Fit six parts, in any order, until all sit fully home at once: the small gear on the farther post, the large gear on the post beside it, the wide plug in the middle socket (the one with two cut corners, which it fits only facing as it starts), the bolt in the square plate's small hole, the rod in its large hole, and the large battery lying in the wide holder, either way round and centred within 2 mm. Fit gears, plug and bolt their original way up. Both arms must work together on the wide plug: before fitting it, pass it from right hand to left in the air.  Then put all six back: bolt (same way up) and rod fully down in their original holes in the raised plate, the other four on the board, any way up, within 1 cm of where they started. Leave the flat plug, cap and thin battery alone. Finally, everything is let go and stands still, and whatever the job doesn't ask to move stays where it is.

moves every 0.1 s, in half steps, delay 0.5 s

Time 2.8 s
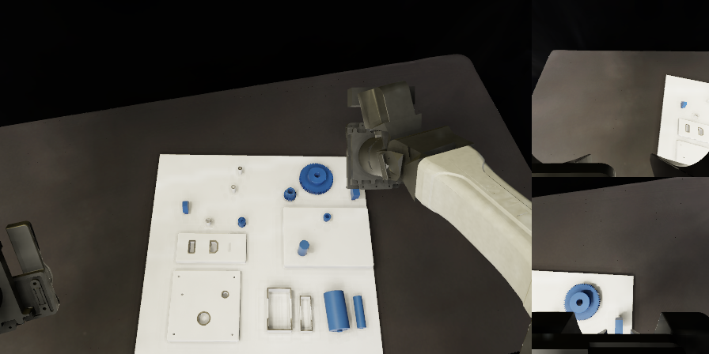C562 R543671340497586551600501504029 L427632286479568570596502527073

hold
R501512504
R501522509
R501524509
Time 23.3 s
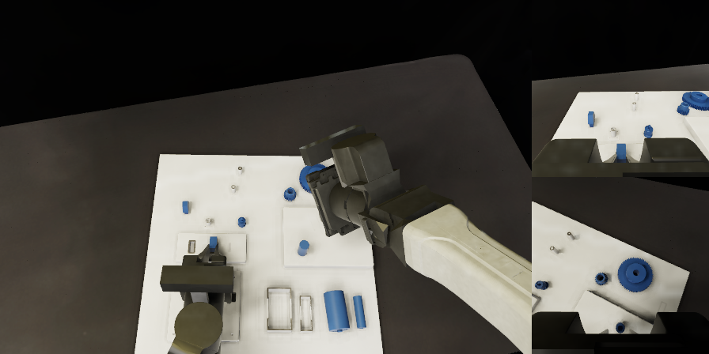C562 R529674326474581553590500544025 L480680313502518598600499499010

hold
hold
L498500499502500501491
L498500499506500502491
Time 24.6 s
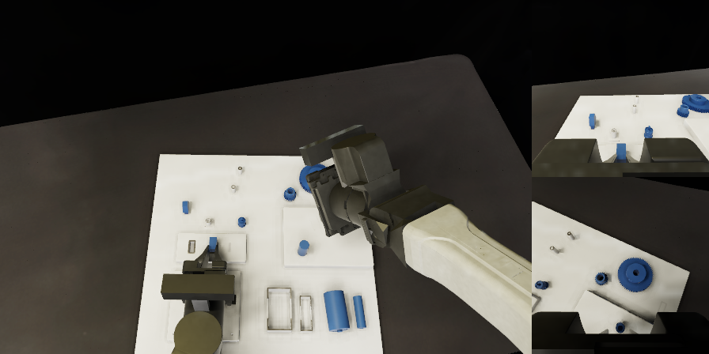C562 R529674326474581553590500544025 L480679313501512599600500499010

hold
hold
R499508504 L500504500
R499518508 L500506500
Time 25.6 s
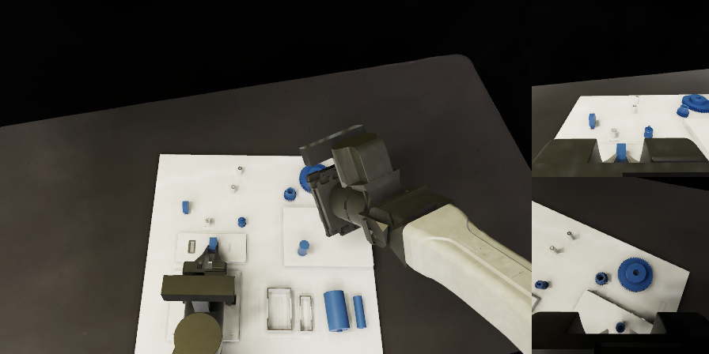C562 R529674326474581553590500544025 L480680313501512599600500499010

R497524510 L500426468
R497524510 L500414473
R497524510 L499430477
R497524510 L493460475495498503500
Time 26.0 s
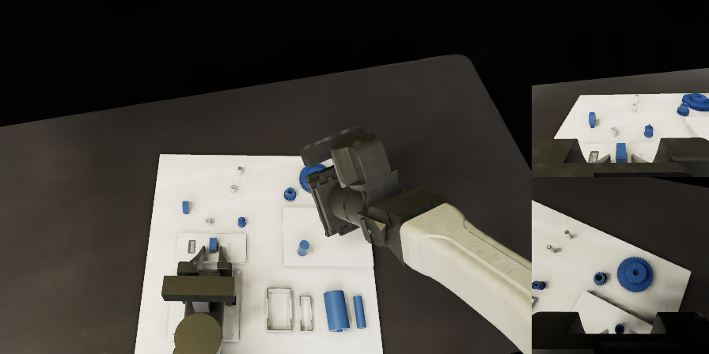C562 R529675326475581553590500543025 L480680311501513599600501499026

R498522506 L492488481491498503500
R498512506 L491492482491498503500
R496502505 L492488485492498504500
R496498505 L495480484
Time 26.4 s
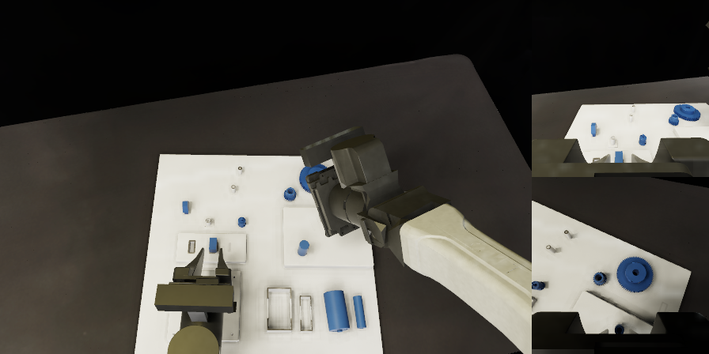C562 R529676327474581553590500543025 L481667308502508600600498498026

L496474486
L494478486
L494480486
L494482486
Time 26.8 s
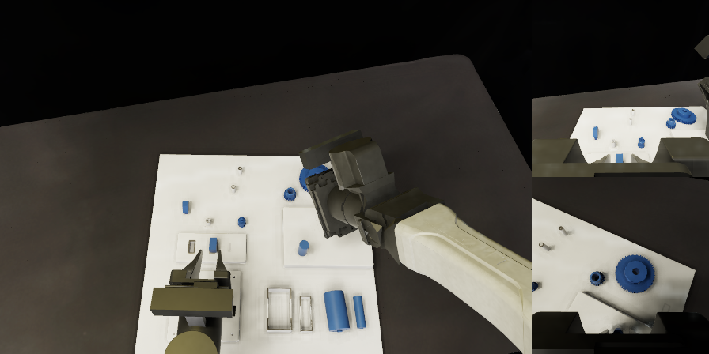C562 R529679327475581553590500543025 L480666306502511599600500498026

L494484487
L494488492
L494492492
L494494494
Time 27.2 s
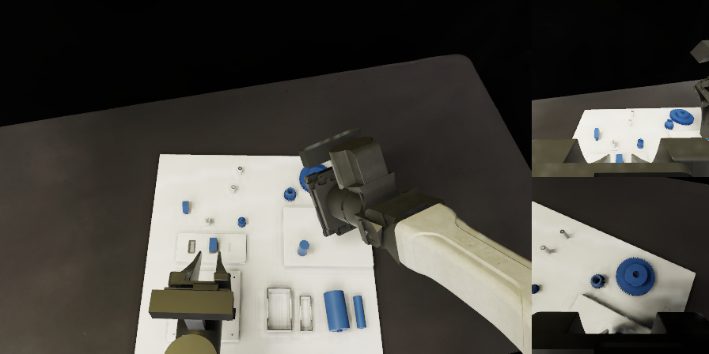C562 R528679328474581553590501543025 L481663304502511599600500498026

L495492494
L495490494
L495490496
L497494497
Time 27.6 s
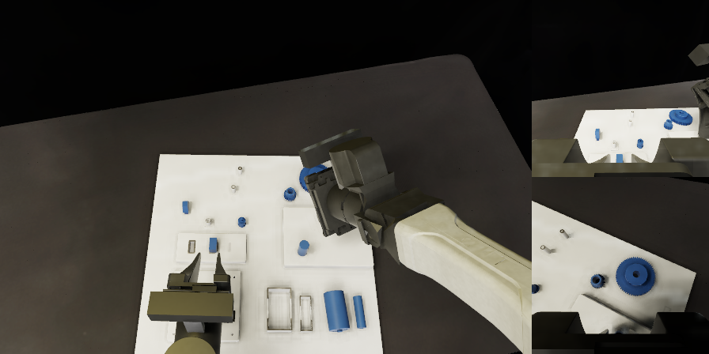C562 R528679328474581553590501543025 L480662304502511599600501498026

hold
L498504499
hold
hold
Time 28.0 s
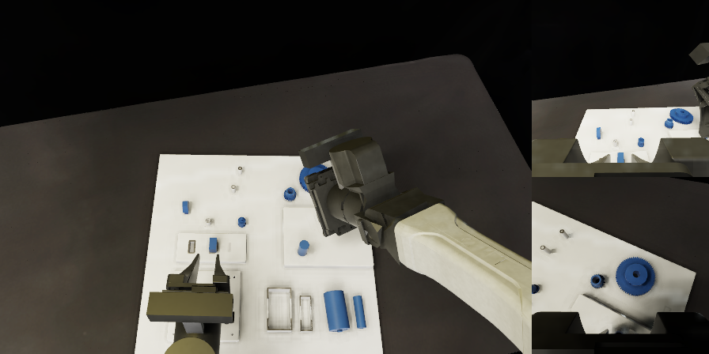C562 R528679328474581553590501543025 L480660303501511599600501498026

hold
R501498498500500500475 L480492491493508502506
R501500498500500500475 L458486480486518506506
R500492500500500500488 L443480469477528507510
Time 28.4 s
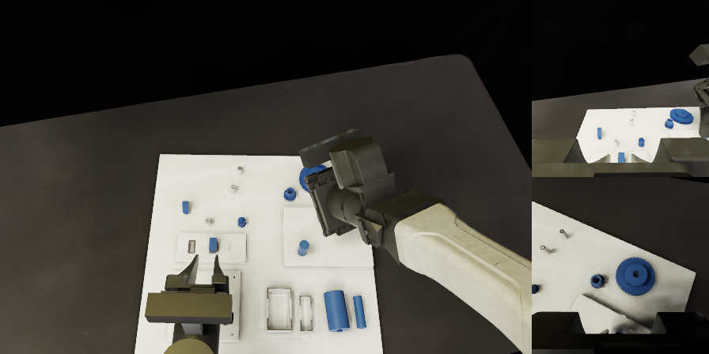C562 R528679328474581553590501543025 L480661303501512599600501499026

R500488500501500498491 L438484463472538510507
R499478502501500498491 L449506456462548515511
R499468504501500498491 L459520451455554517506
R499454504 L465516451455558517510
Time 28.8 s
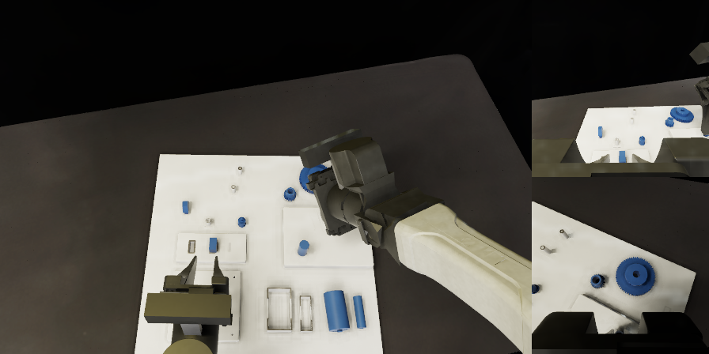C562 R528679328474581553590501543010 L477659301502514599600501497032

R499446504 L469500452458560514506
R499428504 L468492450461560511511
R499410504 L469488446463560509507
R490394493504496499491 L468488443464560507511
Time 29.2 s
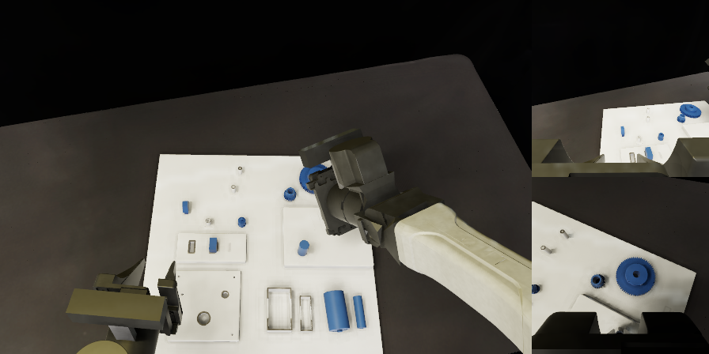C562 R528678328474581553590501543010 L461654297510525596599505488044

R479386479504492499491 L466492443462560507506
R485414474503492499491 L487504456470548501500
R468446454497486495491 L495506456475544500506
R451476436494480494491 L494502458477540499506
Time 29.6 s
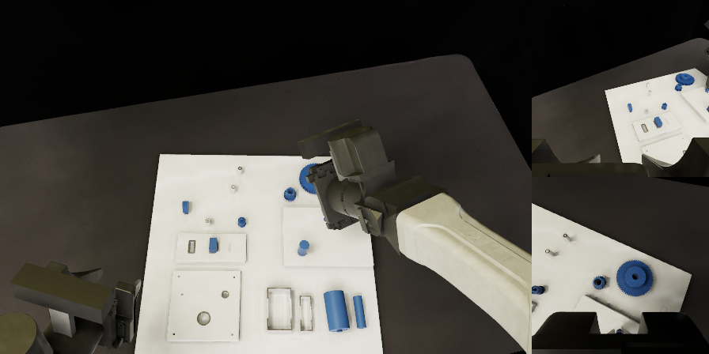C562 R528671329475582551590501543010 L447650291526545586594509467058

R436484425492474491491 L477490466479538500505
R451480444497480495491 L477486480487528500500
R454476452499482496491 L480486477489528501506
R449476454502480494491 L483488476487528500506
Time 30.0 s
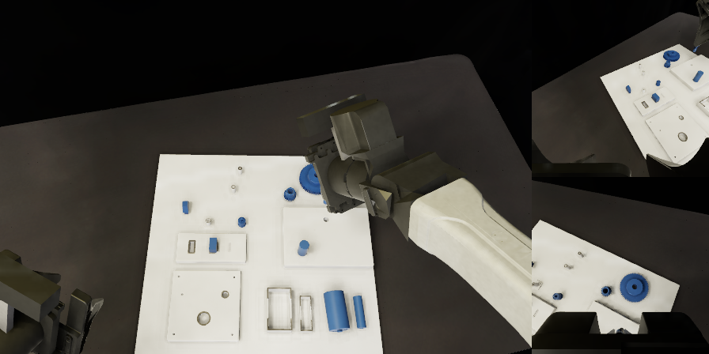C562 R524661327472581551589501546010 L441649285539558571586506449067

R437476446502476494491 L469484478485528500500
R447478456501480496491 L475486486492520499500
R451484457500482494491 L490492491497516497500
R451490455498482493491 L504496495499512496500
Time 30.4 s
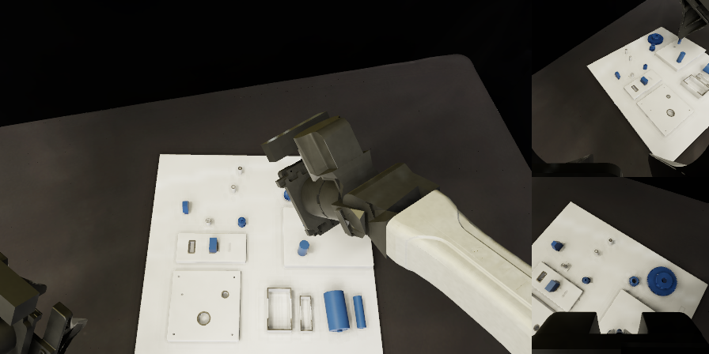C562 R515662318469585543582501557010 L436648281545566560579502438072

R439494447497478491491 L501494504502508494500
R452498453497482491491 L496492513506504495500
R453500451497482491491 L495490517506502495500
R454500452497482491491 L495490515507502498500
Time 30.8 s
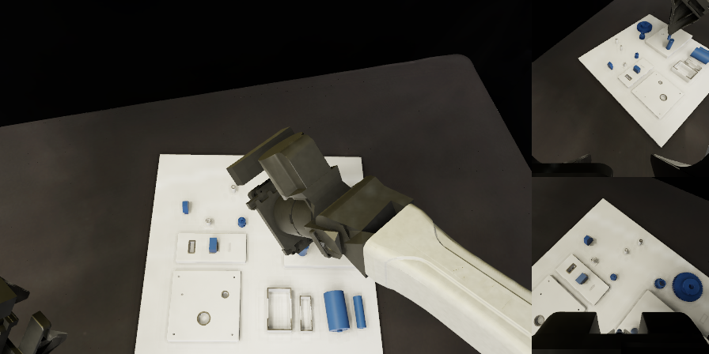C562 R506660311464585539575501566010 L433647278548570553574500433074

R442498446497478491491 L496492511
R453496456498482493491 L498496506
R463514463500484494491 L499500504
R473528473500488494491
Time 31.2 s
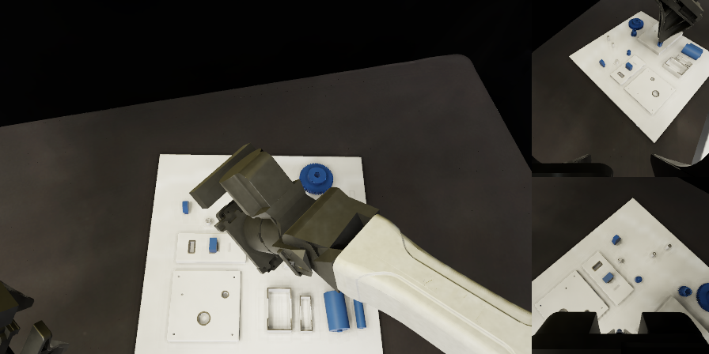C562 R496660304462587533567501574010 L433647277551569551572498430074

R472534476500490494491
R476540482502492494491
R480534491503494499491
R485530501506496502491
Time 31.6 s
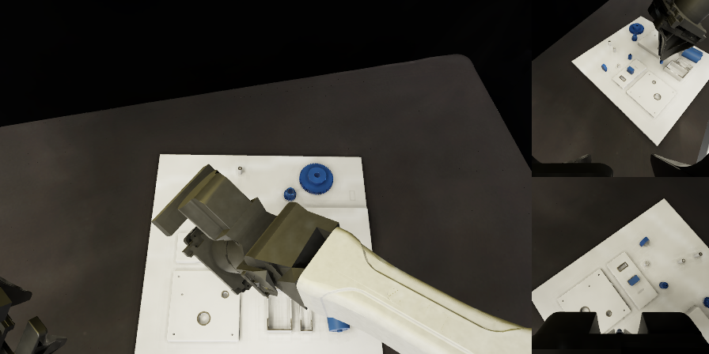C562 R488661297461588527559501581010 L433646278552568552571499430074

R489530503506498502491
R493530502
R491528501
R491526501
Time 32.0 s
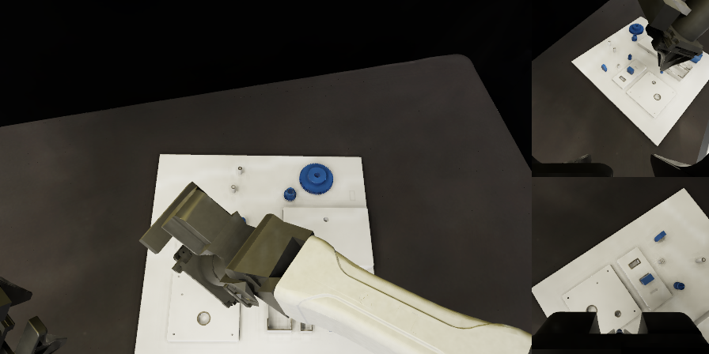C562 R486666295463590524557501582010 L433646278552568552571499430074

R491526503
R491526501
R493520502
R494516500
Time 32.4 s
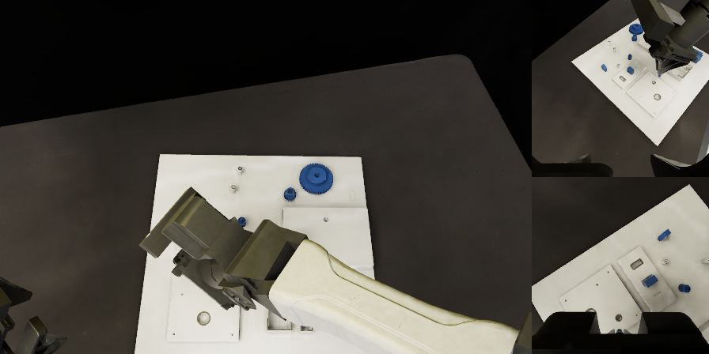C562 R486669295463590524557501582010 L433646278552568552571499430074

R494510500
R494510500
R496510499
R496510499
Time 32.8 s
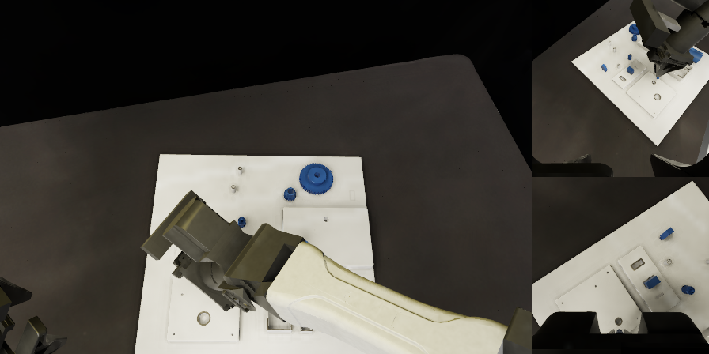C562 R486672295463590524557501582010 L433646278552568552571499430074

R496508499
R496504501
hold
hold
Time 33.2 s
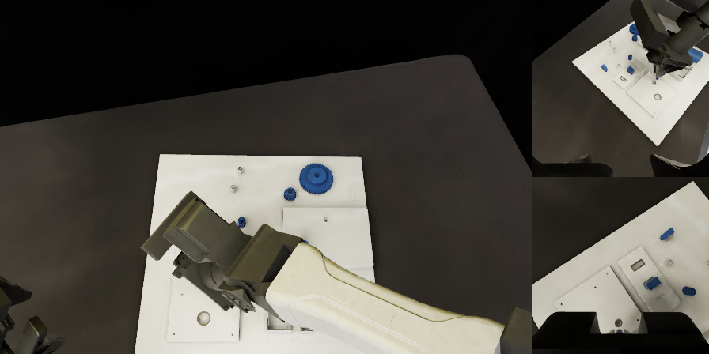C562 R485672295462589525557501582010 L433646278552568552571499430074

hold
hold
hold
hold
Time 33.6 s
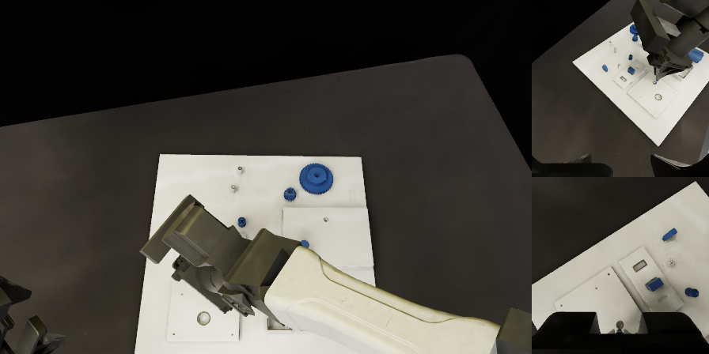C562 R484673295462589526556500583010 L433646278552568552571500430074

R503506499
R501510496501500503491
R501512498
R498508499
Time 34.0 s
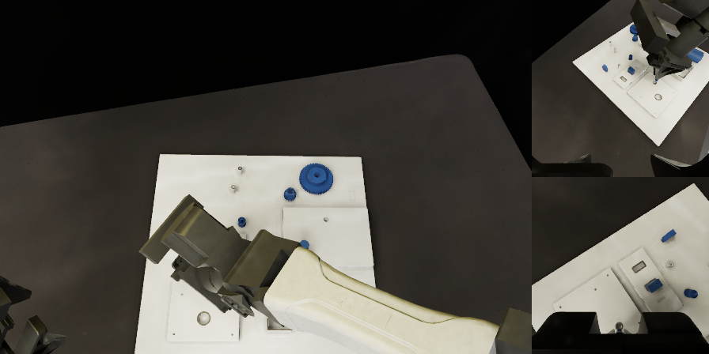C562 R485673295462589526556500583010 L433646278552568552571500430074

R492498504
R492496506
R495498503
R497500501
R497498501
R496496501
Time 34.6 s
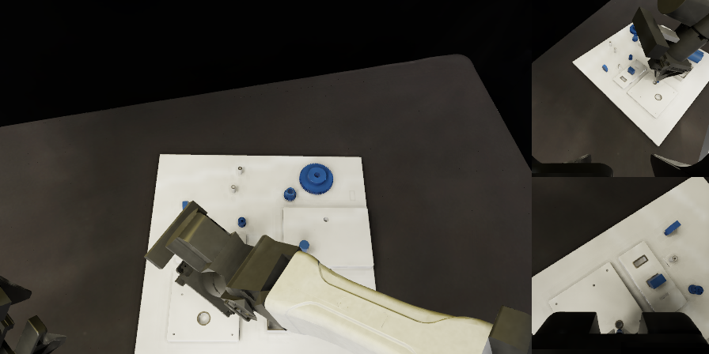C562 R485676294463589526556500583010 L433646278552568552571500430074

R497496501
R497496501
R497496501
hold
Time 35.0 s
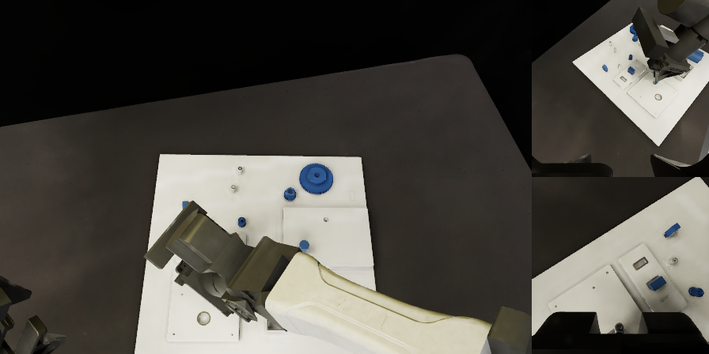C562 R485677295462589526556500583010 L433646278552568552571500430074

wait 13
R500502500
R498506499
R498506499
R500508500
R503510499
R503510497
R503512497
R505512497
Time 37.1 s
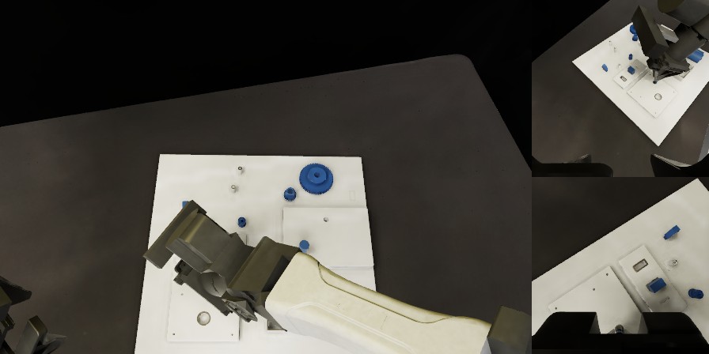C562 R484676295461588527556500583010 L433646278551568552571500430074

R503512497
R503512497
R501512498
R500510500
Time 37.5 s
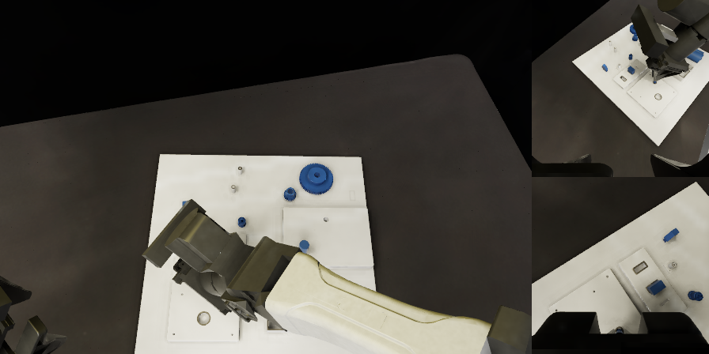C562 R484676295460588527556500583010 L433646278551568552571500430074

R500508500
R500504500499500502491
R501500498504500508491
R503500499506500513491
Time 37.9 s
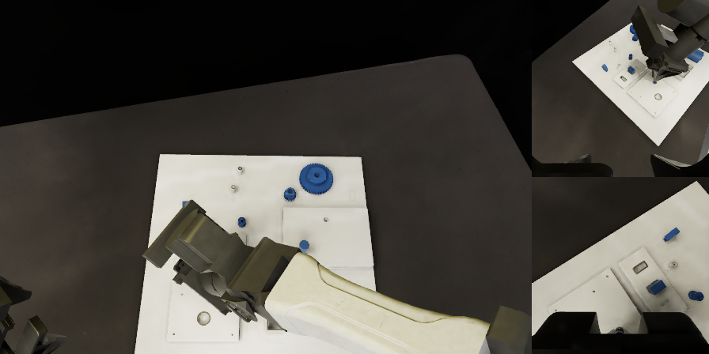C562 R484677295461588527556500583010 L433646278551568552571500430074

R503500499510500516491
R503500499512500516491
R503500499510500514491
R503498499508500513491
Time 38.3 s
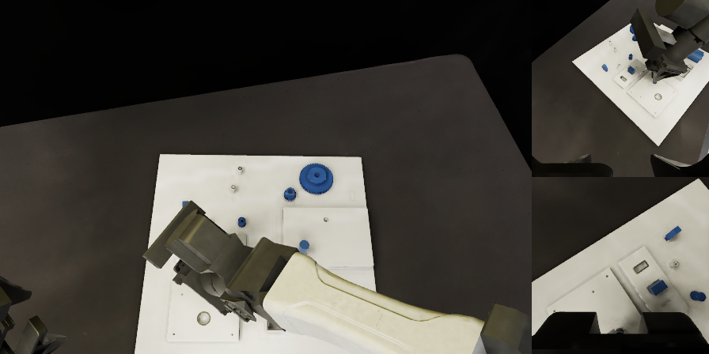C562 R484678295460587528556500583010 L433646278551568552571500430074

R501494498505500510491
R501496498503500505491
R500496500
R501496498
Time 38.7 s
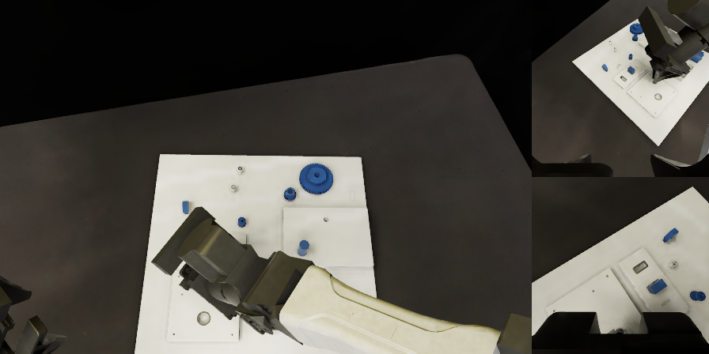C562 R485679295453582532556500583010 L433646278551568552571500430074

R501496498
R501496498
R501496498
R501496498
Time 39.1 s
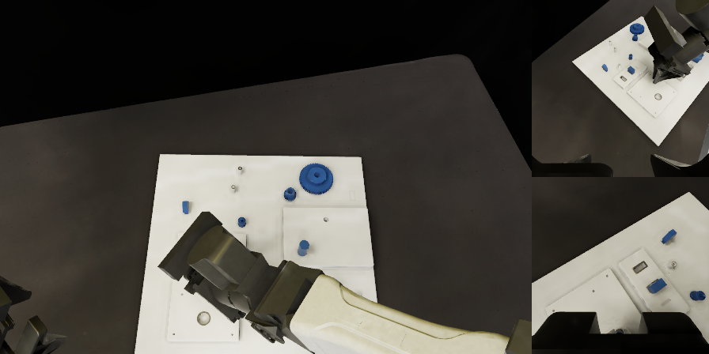C562 R485679295451581533556500583010 L433646278551568552571500430074

R501496498
R501496498
R501494498501500503518
R503494499501500503518
R501492498499500502517
R497484503
R500458500
R508438496
R518412491
R525398487
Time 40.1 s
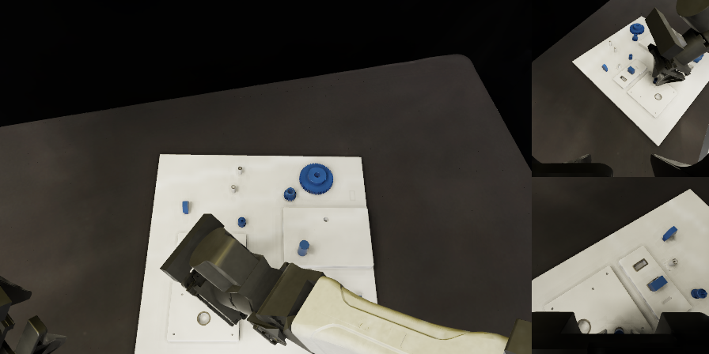C562 R486680294452581533556500583028 L433646278551568552571500430074

R546410502502508501500
R564428516502516501500
R570452522500518500500
R586478534499524497500
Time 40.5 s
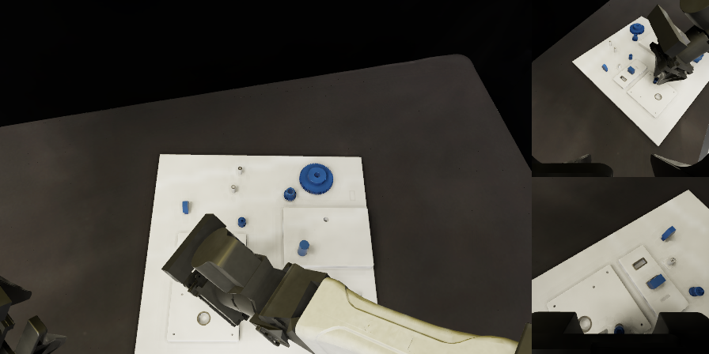C562 R487676294451580534556500583028 L433646278551568552571500430074

R593500536497526497500
R600510536497528495500
R573506528499522497500
R562498530502520501500
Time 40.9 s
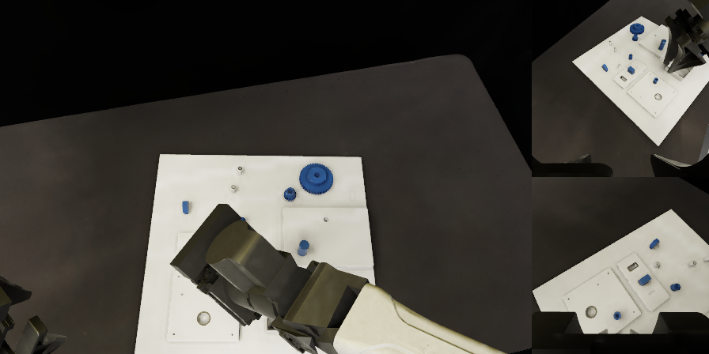C562 R491663295448576538559500581028 L433646278551568552571500430074

R556494535503520503500
R557494537505520504500
R550490539506518506500
R536486532506514506500
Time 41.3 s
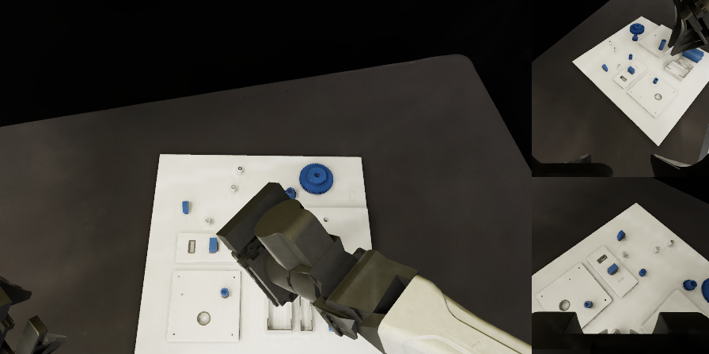C562 R505664301455577544570500572028 L433646278551568552571500430074

R520490529506510506500
R512496529507506504500
R509500526505506504500
R507504525505504504500
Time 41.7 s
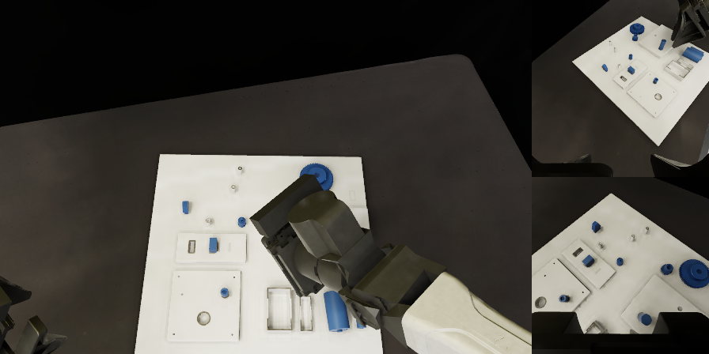C562 R514666304460578548577500564028 L433646278551568552571500430074

R507506525503504503500
R507512523
R507516523502504501500
R505516518
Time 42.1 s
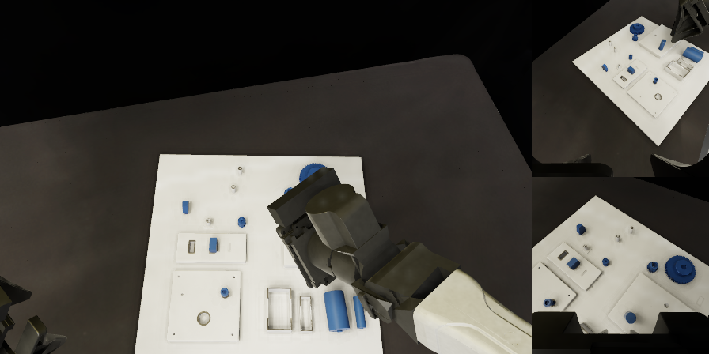C562 R517666307460576551579500561028 L433646278551568552571500430074

R504512514
R505506512
R505504512
R505506510
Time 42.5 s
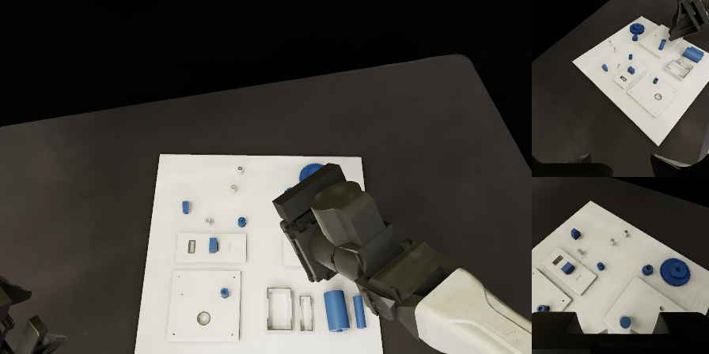C562 R517667309460574554580500559028 L433646278551568552571500430074

R504504508
R503502505
hold
hold
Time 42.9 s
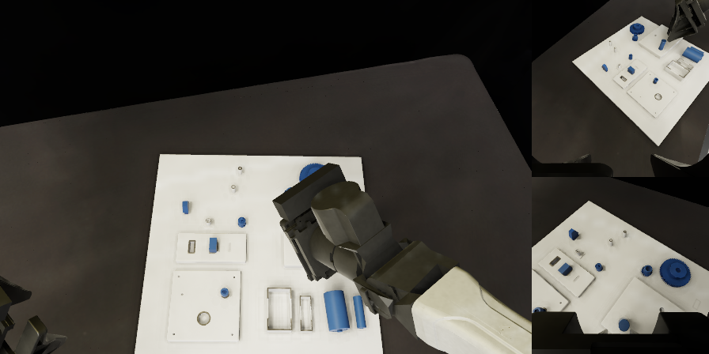C562 R518668310461574554581500559028 L433646278551568552571500430074

R496498501
R496498501
R496498501
R497496501
